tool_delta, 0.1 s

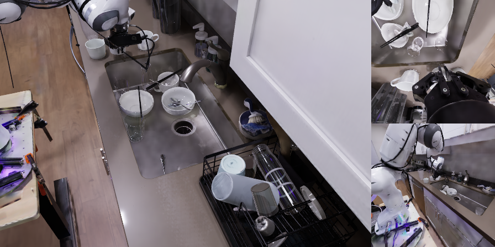R -303 733 1189, -16 93 33, -93 -3 -36, 13. Camera 805, 0 72 70, 100 0 0

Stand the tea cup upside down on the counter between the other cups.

R476473521503496499487
